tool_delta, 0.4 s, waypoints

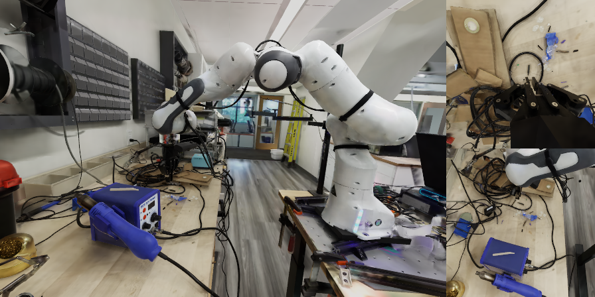R -234 304 781, -1 100 -1, -31 -1 -95, 14. Camera 361, 1 19 98, 100 -5 0

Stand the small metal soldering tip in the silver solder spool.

R513500535501500505499
